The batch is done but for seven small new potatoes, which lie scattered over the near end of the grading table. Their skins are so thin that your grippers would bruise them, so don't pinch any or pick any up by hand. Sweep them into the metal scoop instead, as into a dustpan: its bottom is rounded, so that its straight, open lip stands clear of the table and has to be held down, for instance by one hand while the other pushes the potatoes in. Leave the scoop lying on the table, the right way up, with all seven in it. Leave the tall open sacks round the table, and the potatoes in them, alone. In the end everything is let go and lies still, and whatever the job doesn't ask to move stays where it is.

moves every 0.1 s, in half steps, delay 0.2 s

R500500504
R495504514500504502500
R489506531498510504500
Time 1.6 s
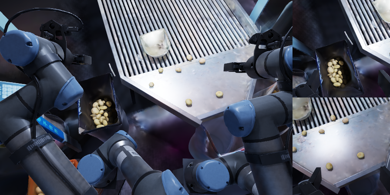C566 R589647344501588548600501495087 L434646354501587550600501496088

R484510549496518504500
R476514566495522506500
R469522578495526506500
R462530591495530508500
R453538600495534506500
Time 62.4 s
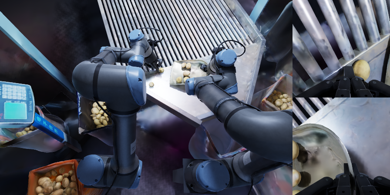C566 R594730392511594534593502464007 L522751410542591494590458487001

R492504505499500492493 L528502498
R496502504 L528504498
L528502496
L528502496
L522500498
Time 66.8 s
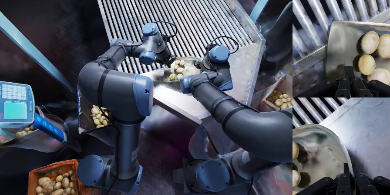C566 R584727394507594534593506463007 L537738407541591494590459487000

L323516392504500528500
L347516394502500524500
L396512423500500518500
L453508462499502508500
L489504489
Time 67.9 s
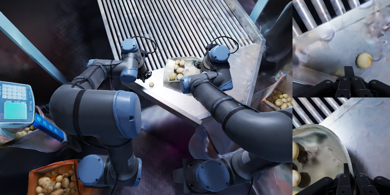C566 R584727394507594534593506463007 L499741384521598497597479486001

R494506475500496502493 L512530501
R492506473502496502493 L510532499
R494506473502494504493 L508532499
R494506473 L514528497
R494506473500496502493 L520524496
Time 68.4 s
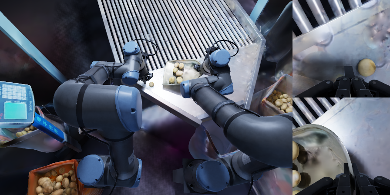C566 R583728390505594535594508466007 L501747385521598497597479486001

R494506473500496502493 L527514494
R494506475 L529508495
R494506475500496496493 L531502495
R496508474499496490493 L530500497500500496500
R496508474497496486493 L530500497
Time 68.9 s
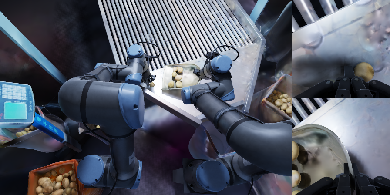C566 R582729384502594535594509469007 L505751384521598496597479486001

R496508474497496486493 L530500497
R496506478497496486493 L531502495
R498504480497496488493 L530500497
R499502490499498494493 L530502497
R501502494 L530504497
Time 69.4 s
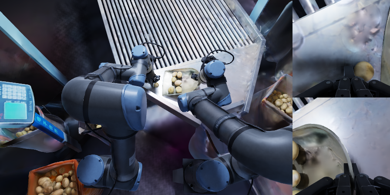C566 R580731378511593534596499472007 L512751383522597497596477486001

L530502497499500490500
L530500497498500480500
L522500496496500474500
L514502495496500474500
L510500497496500480500
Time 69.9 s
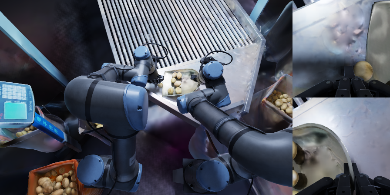C566 R580731377512593534596498472007 L519751383530595496594470486001

L510500499497500484500
L510502497499500494500
L510502499
L518502496
L524502496
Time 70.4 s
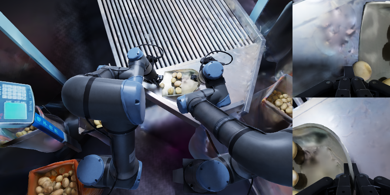C566 R580731377512593534596498472007 L521751382542591494590458487001

R498496500500500504493 L528496496
R496494502499500506493 L528494496
R492492501501500506493 L530490497
R492494505 L530490497
R492496503 L528490496
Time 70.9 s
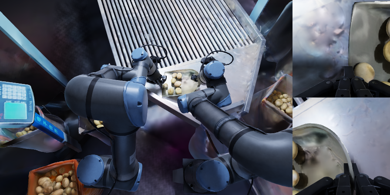C566 R580731377510594533596499472007 L527750381542591494590458487001

R492496503 L529492495
R494496503 L518494496
R496498502 L508488499
R498498502 L498482502
R498498502500500502493 L498478502
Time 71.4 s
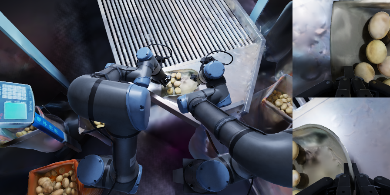C566 R579731377510594534596500472007 L532748380542591494590458487001

R498498502 L496482502
R498498502502500504493 L494484501
L492484503
R500500500502500504493 L494484503
R500494500500500504493 L490480503
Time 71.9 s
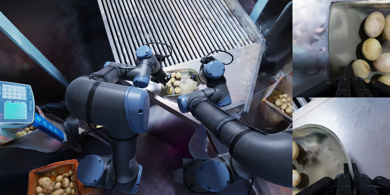C566 R579730377508593535596502472007 L531745380542591494590458487001

R500486500499500506493 L486476503
R500480502501500506493 L482474504
R500480502501500508493 L482474504
R500488502 L490482505
R500494502 L496490504
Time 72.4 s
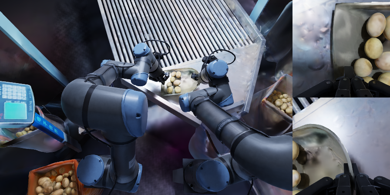C566 R579728377505594535596505472007 L528741381542591494590458487001

R498498500
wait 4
L483486507
L438452519
L385408530
L353380527
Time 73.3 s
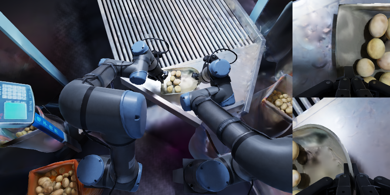C566 R579727377503594535596507472007 L525737382542591494590458487001

L358382514
L398416501
L452460498
L488490499
hold
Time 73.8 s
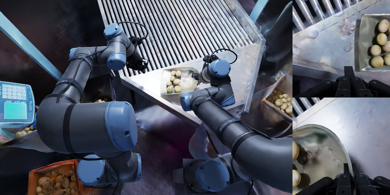C566 R579727377503594535596507472007 L499716385542591494590458487001

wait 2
R502510504503500514493
R503520506504500528493
R507528509505500539493
R505528508505500539493
R505528508505500537493
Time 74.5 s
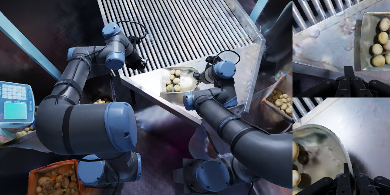C566 R579729378493593537594519472007 L498715385542591494590458487001

R503528506505500537493
R504520504504500524493
R504518504502500522493
R504518504502500522493
R503520506502500526493
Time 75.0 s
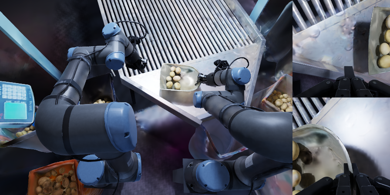C566 R579734380469586540586544474007 L498715385542591494590458487001

R503516506504500522493
R503514506502500520493
R504514504502500518493
R504514504502500518493
R504510502503500512493
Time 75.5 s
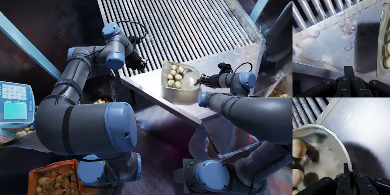C566 R579737381454578542577559475007 L498715385542591494590458487001

R504508502501500512493
R502508502501500510493
R504510504501500512493
R502510504501500510493
R504508504501500510493
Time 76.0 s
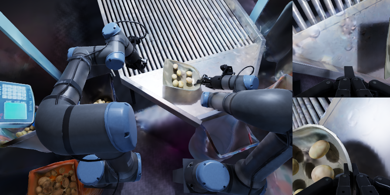C566 R580739382446572543570567476007 L498715385542591494590458487001

R502508502501500508493
R504506502501500508493
R502506502501500508493
R504506502
R502504500
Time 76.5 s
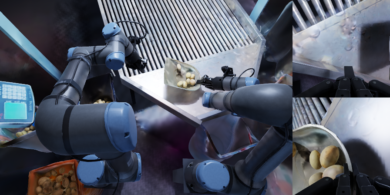C566 R580740382441568544565572477007 L498715385542591494590458487001

hold
hold
R502502500497500486493
R504504500495500469493
R502502498496500459493
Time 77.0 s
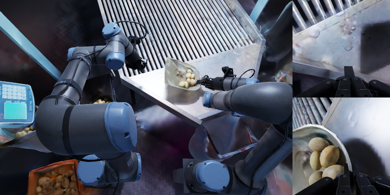C566 R580741382440567544564573477007 L498715385542591494590458487001

R502502498496500459493
R500502498495500461493
R500502500494500459493
R500504500496500474493
R500504500499500486493
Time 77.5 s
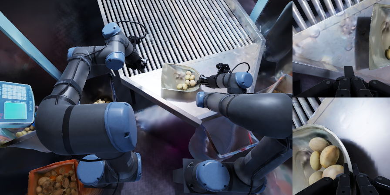C566 R581742382463583541583550474007 L498715385542591494590458487001

R502506498
R500506498498500496493
R500508500
R500508500498500496493
R500504502500500496493
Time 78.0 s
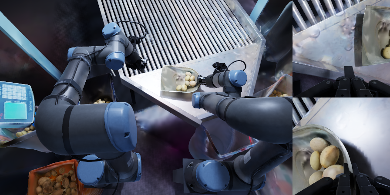C566 R581743382471587540587541473007 L498715385542591494590458487001

hold
hold
hold
hold
R500500500500500500523
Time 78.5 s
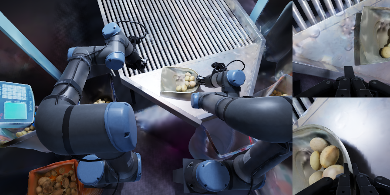C566 R581743382473588540588539473007 L498715385542591494590458487001

R500500500500500500523
R500500500500500500523
R500500500500500500512
hold
hold
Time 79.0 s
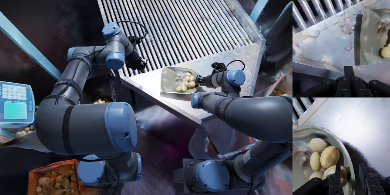C566 R581743382473588540588539473030 L498715385542591494590458487001

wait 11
R505486494
R518448483
R531404465
R539376449
R535382443
R526414456
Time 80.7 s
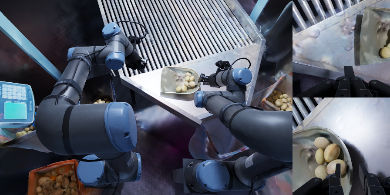C566 R584733378473588539588539473030 L498715385542591494590458487001

R514458477
R505490494
hold
hold
hold
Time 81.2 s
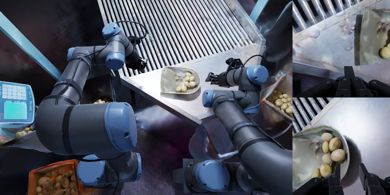C566 R588719371473588540588539473030 L498715385542591494590458487001

hold
hold
hold
hold
hold
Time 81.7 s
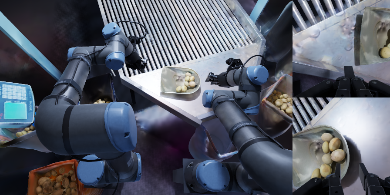C566 R588719371473588540588539473030 L498715385542591494590458487001

hold
hold
hold
hold
hold
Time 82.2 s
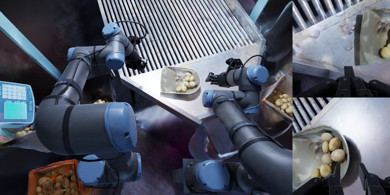C566 R588719371473588540588539473030 L498715385542591494590458487001

done
